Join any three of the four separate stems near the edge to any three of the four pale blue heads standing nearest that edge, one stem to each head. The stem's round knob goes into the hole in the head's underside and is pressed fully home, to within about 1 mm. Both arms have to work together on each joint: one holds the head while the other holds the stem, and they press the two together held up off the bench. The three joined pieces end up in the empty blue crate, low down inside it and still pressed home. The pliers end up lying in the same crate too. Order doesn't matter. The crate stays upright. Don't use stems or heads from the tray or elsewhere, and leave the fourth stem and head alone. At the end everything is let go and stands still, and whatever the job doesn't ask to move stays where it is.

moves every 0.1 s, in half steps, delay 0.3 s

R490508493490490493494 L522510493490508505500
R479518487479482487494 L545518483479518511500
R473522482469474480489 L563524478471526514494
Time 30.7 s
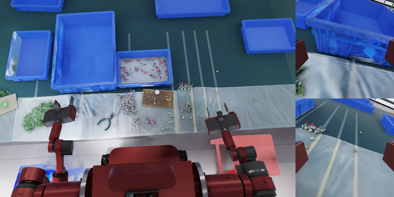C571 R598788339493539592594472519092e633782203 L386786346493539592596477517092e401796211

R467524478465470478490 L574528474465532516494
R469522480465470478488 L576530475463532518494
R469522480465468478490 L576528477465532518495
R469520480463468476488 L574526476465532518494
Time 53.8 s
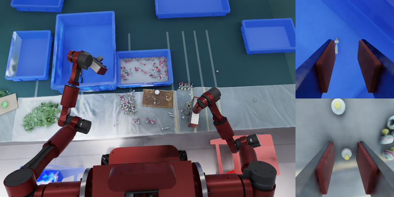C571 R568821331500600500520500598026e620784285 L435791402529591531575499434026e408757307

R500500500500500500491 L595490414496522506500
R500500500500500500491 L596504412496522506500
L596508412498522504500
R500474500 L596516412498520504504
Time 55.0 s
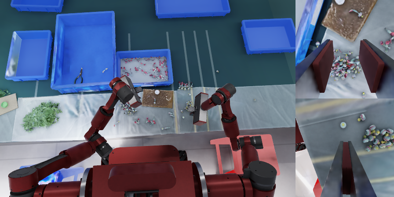C571 R566802331474597501514502599000e622782286 L491788351528595515542502409030e438768289

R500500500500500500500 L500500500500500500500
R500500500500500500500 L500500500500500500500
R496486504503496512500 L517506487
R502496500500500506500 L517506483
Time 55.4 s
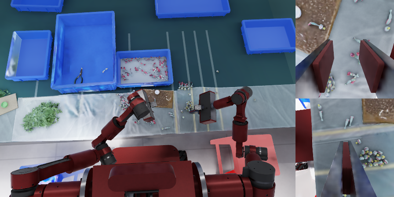C571 R565795332447585501508504600000e627785278 L507795336528596510531501405030e445771281

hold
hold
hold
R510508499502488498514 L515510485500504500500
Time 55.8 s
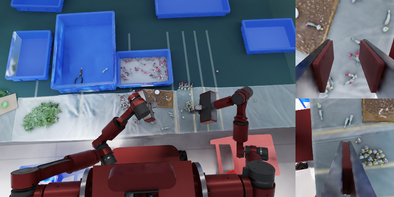C571 R565794332445583501507504600000e628784278 L508795335527596509530501405030e446771280

R522514497504474496507 L532518470500506502500
R534520498504462492500 L555532447498510504500
R542522499505454490500 L572540432498514504500
R544522499505452490510 L577546429498516504500
R542522499507450490510 L577550429498514502500e548502441
R542522499506450492508 L553550457498508502500e540504444
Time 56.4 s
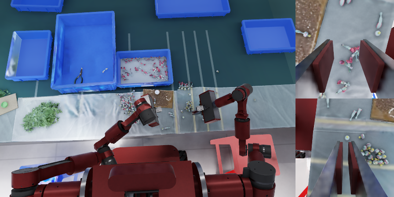C571 R569798331448585491484500599006e632782281 L516800328526596508525502403030e449772276

R542524499506452492505 L529552480
R542524499507452490507 L512530495
R544522499507452490506 L502508496
R536528496507452490506 Le518498475
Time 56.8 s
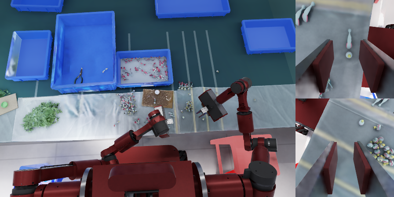C571 R578803331460589478448498585020e637776286 L530810316525597505517500402030e457772267

R530536494507452490500 Le522496471
R515536491504460492500
R501536490504470494500
R496520494502484496500
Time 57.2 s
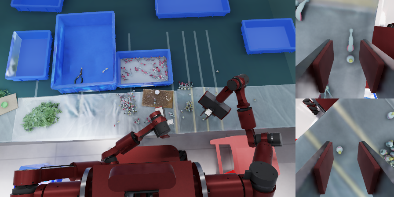C571 R586809329476592470420498560030e640772290 L530813316524597505517501401030e458773265

R498504498 Le513498485
Le511498487
hold
hold
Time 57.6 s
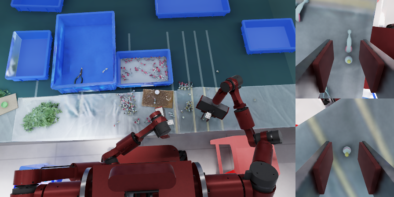C571 R588814328485594469411500545030e641772291 L530813316524597505517500402030e459772263

hold
R496508496492502505494
R492516494481506509494
R494516494488504505495
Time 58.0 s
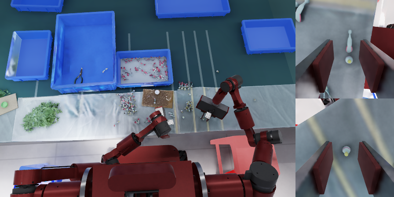C571 R588814328485594469411500545030e641772291 L530813316525597505518500402030e460772262

R496512494
R496510494
R498508496
R498504498
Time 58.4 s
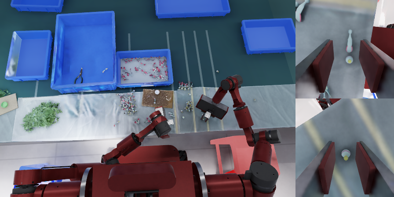C571 R587817327481591462412501547024e639773291 L530813316525597505518500402030e460772262

hold
hold
hold
R500502500
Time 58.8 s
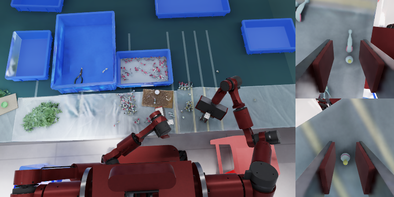C571 R586818326480591462412501547024e639773291 L530813316525597505518500402030e460772262

R500506500
R500506500
hold
R500502500
R500504500
hold
R500504498
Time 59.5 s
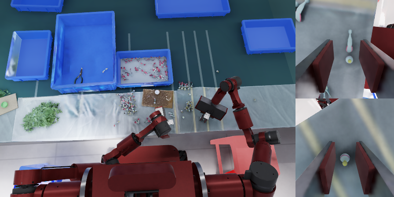C571 R586819326481591462412500547024e639773290 L530813316525597505518500402030e460772262

hold
R500504500
hold
hold
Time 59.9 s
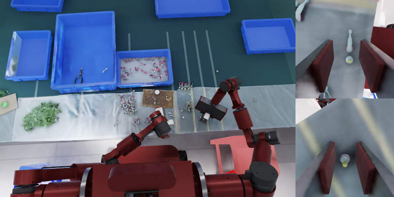C571 R586819326480591462412500547024e639773290 L530813316525597505518500402030e460772262

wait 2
R500500500500500500494
R502500502500500500494
R502500502500500500481
R500500500500500500482
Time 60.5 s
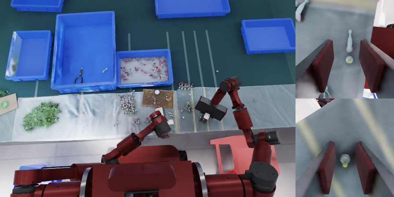C571 R586820326480591462412500547022e639774290 L530813316525597505518500402030e460772262

R500500500500500500491
R500500500500500500491
R500500500500500500491
hold
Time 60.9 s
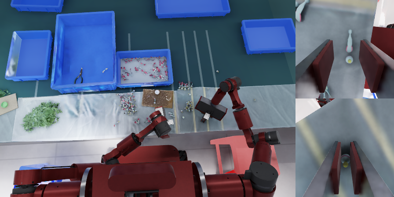C571 R586820326480591462412500547011e639774290 L530813316525597505518500402030e460772262

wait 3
R500470500
R500442500
R484422505496518508491
R469414508491534515491
R461428510489542519491
R457446509487546521491
R457454507487546521491
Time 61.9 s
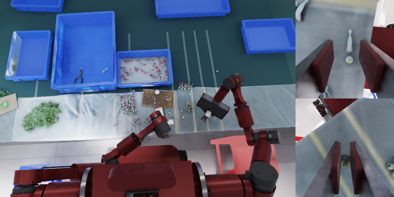C571 R585810326477590462415500552011e639772292 L530813316525597505518500402030e460772262

R457454509487546521491
R457454509487548521491
R457454509487548521491
R457454509489548523491
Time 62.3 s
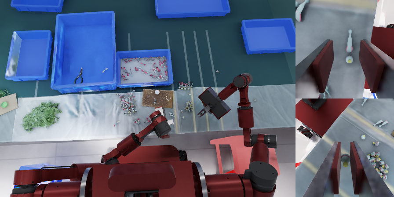C571 R576795329449580468441495581011e635775289 L530813316525597505518500402030e460772262

R457452509489548523491
R463460508489540517491
R470466506491532513491
R482482503496516508491
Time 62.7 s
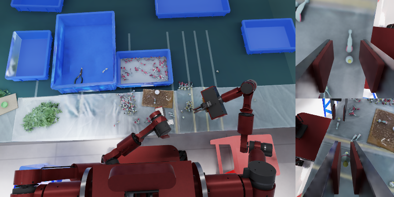C571 R567786331430569481471496596011e632780283 L530813316525597505518500402030e460772262

R494496500
hold
hold
L502512498
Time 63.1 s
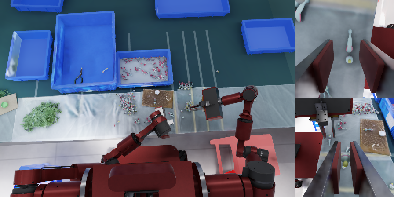C571 R561779333421561495494500600011e628784277 L530813316525597505518500402030e460772262

L504522496
L504526494500502500495
L504528492500502500495
L502516496e509502481
L500504500e511498483
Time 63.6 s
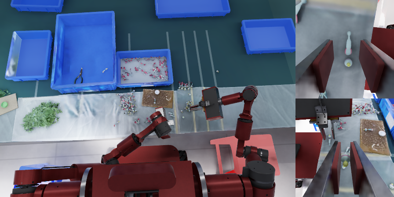C571 R561779333421561495494500600011e628784277 L531815316525597505517500402029e460773261

hold
hold
hold
L502502498
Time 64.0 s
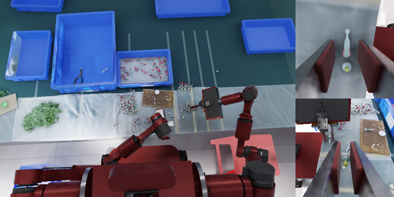C571 R561779333421561495494500600011e628784277 L531818315525597504517500401026e460773259

L502506498
L502506500
hold
L502504500e511498487
L500506500e511498483
L500504498
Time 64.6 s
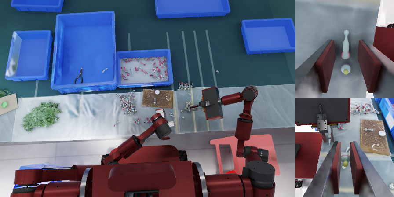C571 R561779333421561495494500600011e628784277 L531819315525597504517500401026e461773258

L500504500
hold
L500504500
L500500500
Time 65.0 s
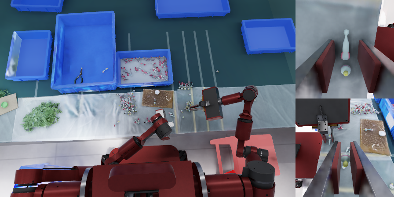C571 R561779333421561495494500600011e628784277 L531820315525597504517500401026e462773257

L500500500
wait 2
L500500500500500500475
L500500500500500500475
L500500500500500500493
L500500500500500500493
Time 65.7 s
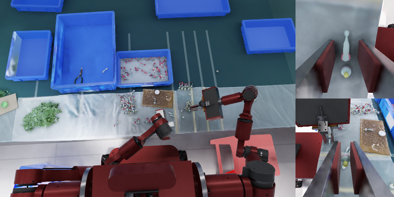C571 R561779333421561495494500600011e628784277 L531820315525597505517501401017e462773257

L500500500500500500493
L500476500
L500452500
L493440514501502482493
L486434525504504466493
R480506499 L480452531505504458493
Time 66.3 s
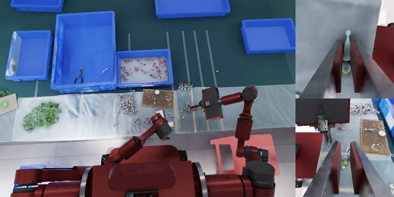C571 R561779333421561495494500600011e627784277 L531819314524597504517500401009e462773256

R460514498500500498491 L480462535505504454493
R434522496500500496491 L478470535505504452493
R414528497500500494491 L478468535505506452493
R406530496500500494491 L476468535505504452493
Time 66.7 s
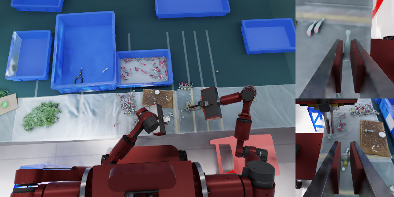C571 R560780333420560495494500600011e627784278 L529806319544590506513500401009e459775256

R406530494500500494491 L478466535505504452493
R426524495 L482470529504504460493
R444518497500500498491 L484476525502502468493
R472508498 L491488513501502484493
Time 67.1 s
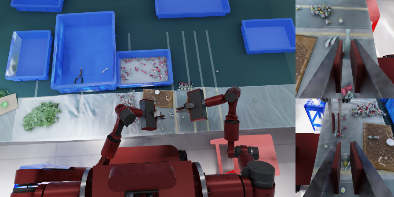C571 R541787332423564495494501600011e616787277 L525799326576565506508499400009e449782253

R492502500 L496498504
hold
hold
hold
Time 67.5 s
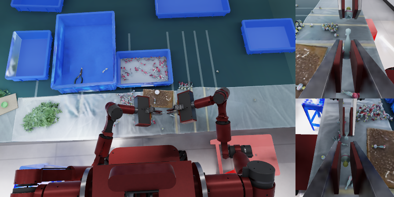C571 R531790331424565495493500600011e610789277 L521795331587550506507499400009e444784253

R492494500
R482490501
R480494501
R482500499
R490502499
hold
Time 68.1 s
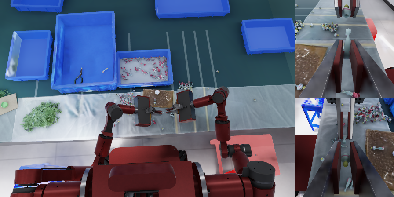C571 R529788331424565495494500600011e609788278 L521795331587550506507500400009e444784254

hold
hold
R494504498
R486506497
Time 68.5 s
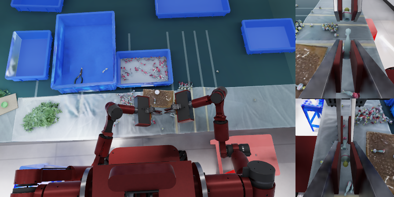C571 R528789331424565495494500600011e607789279 L521795331587550506507500400009e444784254

R484506497
R484506499
R484506499
R484506499
R492502500
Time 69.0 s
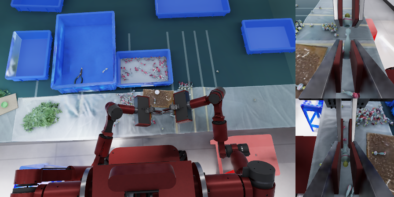C571 R525789331424565495494500600011e606789278 L521795331587550506507500400009e444784254

hold
hold
hold
R500500500500500500514
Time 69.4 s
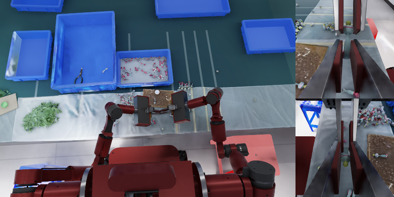C571 R523790331425566495494500600011e604789278 L521795331586550506507500400009e444784254

hold
R500498500500500500506
hold
R502498500500500500506
R504498500500500500506
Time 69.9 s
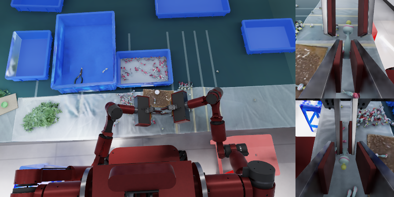C571 R523790331425566495494500600025e604789278 L521795331587549506507500400009e444784254

R510492501 L477492519498492506493
R516486501 L456484535495486510493
R524480501 L428474556493478516493
R530474502 L408468568491472521493
